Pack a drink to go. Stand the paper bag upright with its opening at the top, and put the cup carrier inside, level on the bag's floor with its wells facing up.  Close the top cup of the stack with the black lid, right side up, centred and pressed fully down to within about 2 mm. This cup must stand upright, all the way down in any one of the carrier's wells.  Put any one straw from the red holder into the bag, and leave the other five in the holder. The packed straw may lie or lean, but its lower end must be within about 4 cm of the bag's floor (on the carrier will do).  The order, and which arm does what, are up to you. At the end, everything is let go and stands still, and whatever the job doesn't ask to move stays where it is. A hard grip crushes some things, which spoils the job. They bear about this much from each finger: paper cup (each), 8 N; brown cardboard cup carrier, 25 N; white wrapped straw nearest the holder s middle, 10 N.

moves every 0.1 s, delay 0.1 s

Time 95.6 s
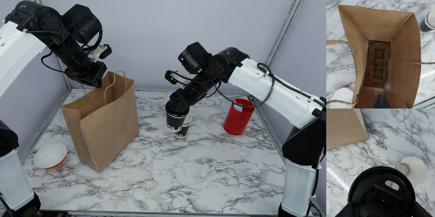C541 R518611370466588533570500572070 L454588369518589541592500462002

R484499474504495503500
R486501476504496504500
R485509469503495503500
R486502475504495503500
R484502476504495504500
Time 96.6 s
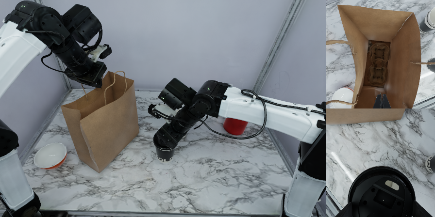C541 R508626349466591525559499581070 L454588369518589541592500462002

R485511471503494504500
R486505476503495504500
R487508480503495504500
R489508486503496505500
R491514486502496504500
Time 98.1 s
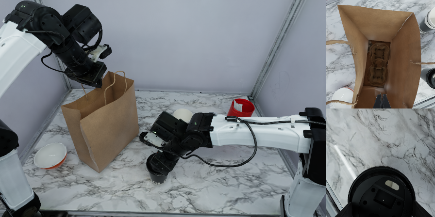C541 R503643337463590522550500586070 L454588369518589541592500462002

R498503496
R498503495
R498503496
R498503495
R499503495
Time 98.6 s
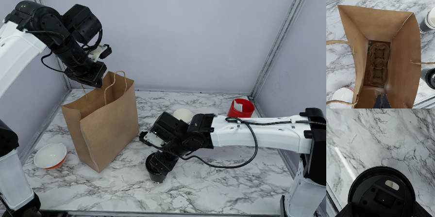C541 R502643337462590522550500586070 L454588369518589541592500462002

R499503495
R499503495
R499502496
R499502496
R500502497
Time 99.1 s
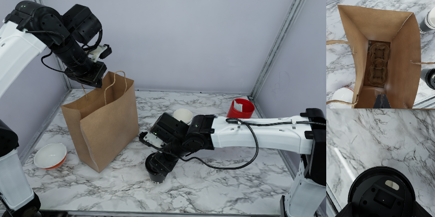C541 R502643337461589523550499587070 L454588369518589541592500462002

R500502497
R500502497
R500502497
R501502498499499499519
R501501499499499499519
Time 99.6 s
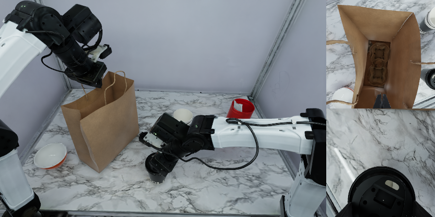C541 R502644337461589524550499587075 L454588369518589541592500462002

R501500500499499499514
R501499502
R505489500
R510480498
R517471497502504500500
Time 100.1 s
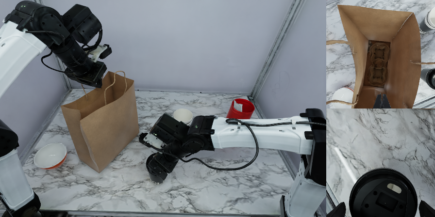C541 R503644336462590522550499587089 L454588369518589541592500462002

R523461498504508501500
R528457503507515503500
R535461508509522503500
R541473516510527502500
R544482521511529500500
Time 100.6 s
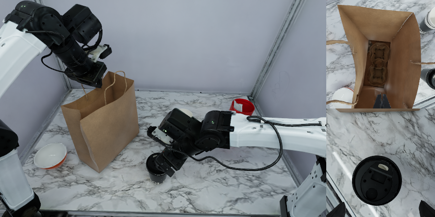C541 R511633335463587533561496579089 L454588369518589541592500462002

R541486525511528500460 L495488491504504498500
R538485526511526500460 L491477482508509497500
R534486525510523501460 L489469475510512495500
R535486527510523501463 L489466464511514494500
R536487528510523501469 L491470458510514495500
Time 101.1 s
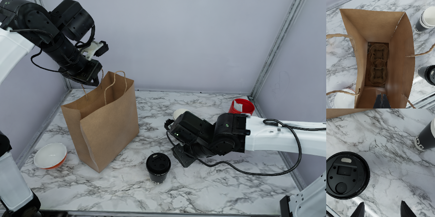C541 R521632341473583549578489561026 L451580363525585546589499454002

R536487529510523501486 L494479459508513497500
R536487529510523501500 L507493461504511499500
R536487528510522501500 L519504462501510501500
R536488528510522501500 L527512463499508502500
R531488523509518501500 L519511476499503502500
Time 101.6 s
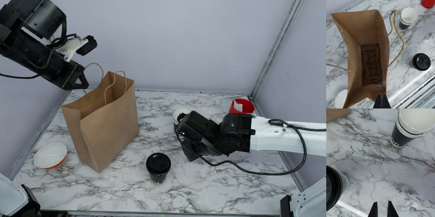C541 R531632348485579560590486542013 L455576347535582546580500439002

R530488523509518501500 L518512482499499502500
R530487523510518501500 L520512486499497502500
R533487525510520501500 L527517483498498503500
R529487522509517501500 L525516487498498503500
R529487522510517501500 L526523493497496505500
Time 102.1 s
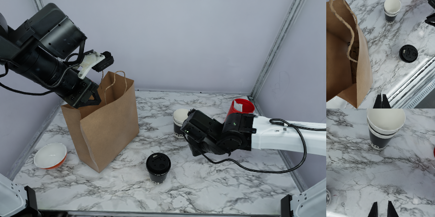C541 R539632354495575566595483526013 L465580336536584541576500434002

R531487522510518501500 L527527496496496506500
R534487525511520501500 L531531494495497507500
R529486522510517502500 L526527495496498506500
R529486522511517502500 L525530497495497506500
R529487522511518502500 L523533499494497507500
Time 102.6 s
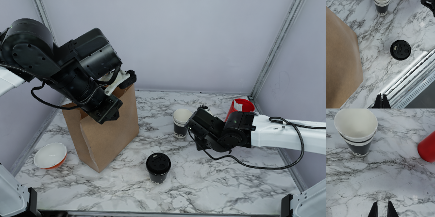C541 R546632359506571570598482510013 L475589333530589535576500435002

R532486524512520502500 L527538499493497508500
R528486521511517501500 L523534499494498507500
R529488520511517500500 L522537499492498507540
R530490520510517500500 L520538498491499507540
R534490523511519500500 L523542498489499508540
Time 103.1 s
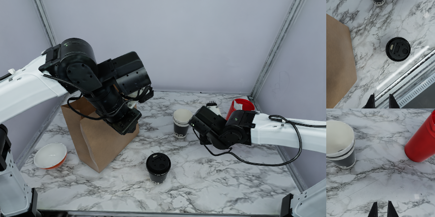C541 R553631364516566574599484493013 L484600333522593528577502436041

R530491520510517500500 L519539498490500507540
R529492520510517499500 L518541497490500507540
R529493520510518499500 L517540496491500506522
R533494522510520498500 L518544496490500507505
R529494519509517498500 L515540497491500507500
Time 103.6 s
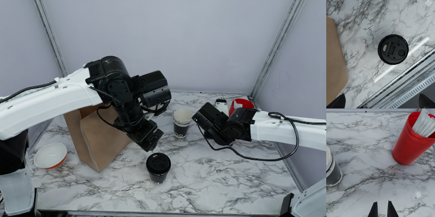C541 R561630370528561575596487475013 L492613334514597518576501435088

R529492519509517498500 L513543497491500508500
R529491520510517498500 L511543497490500508500
R533491522510519498500 L512547498490500508500
R528491520510516498500 L509542497491500508500
R530488522511518499500 L504529496493500505500
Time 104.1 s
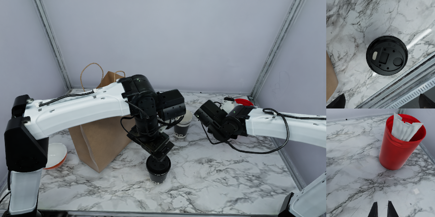C541 R570632376540557572590489459013 L499629334506599508576501435088

R530487523512519499500 L498515496496500503500
R532487524512520499500 L495506496497500502500
R524485520510515499500 L494505497498500503500
R520483518510513499500 L493505497498500503500
R517482517510512499500 L493504497498500503500
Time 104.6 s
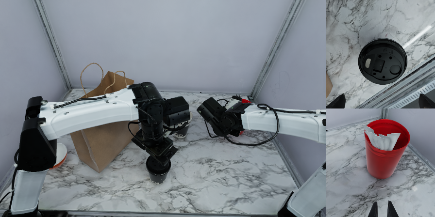C541 R577633381551553568583492445013 L500631333506600506576500435088

R518483518510512498500 L493504497498500503500
R518484516509512498500 L494503498
R517484515508511498500 L495501498
R516483514508510498500 L497500499
R517484513507510497500 L498499500
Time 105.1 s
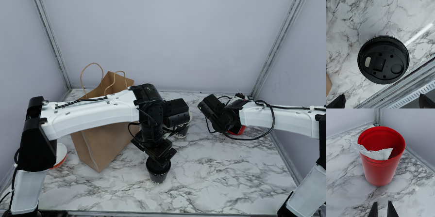C541 R580632385556550566578496437013 L499633333504600505576500435088

R518485512507510497500 L498499500
R515485510506508497500 L499498500
R513485508505507496500 L499499500
R511485506505506496500
R510485506505505496500
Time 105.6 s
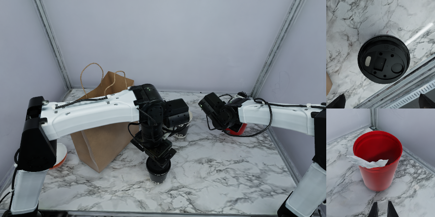C541 R582632386558549565575498434013 L499633332504600505576500435088

R510486505504505496500
R510486505504505496500
R509488504503504497500
R507493502502503497500
R505497500
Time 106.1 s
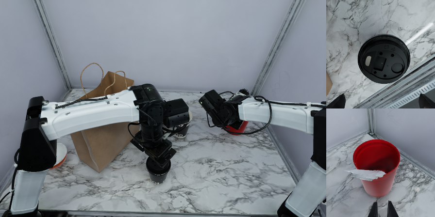C541 R584629388562545564572499431013 L499633332504600505576500435088

R502499499
hold
hold
hold
hold
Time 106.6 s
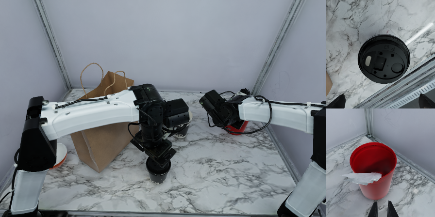C541 R585629388563544564572498430013 L498633333504600505576500435088

L504507504
L508513507
L509515507
L509520507
L510524507
L510526507
L508525507
L507523506
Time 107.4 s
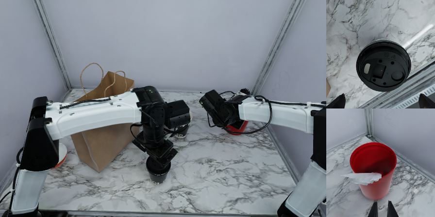C541 R585629388563544564572498430013 L500636334504600505576500435088

L506522505
L506522505
L506523504
L505523504
L505520504
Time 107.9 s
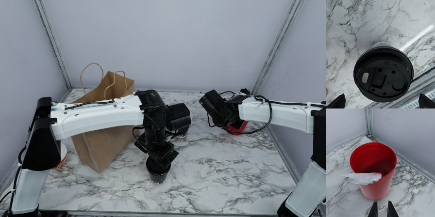C541 R585629388563544564572498430013 L501639335505600505576500435088

L504517503
L504515503
L503514503
L503514502
L503514502
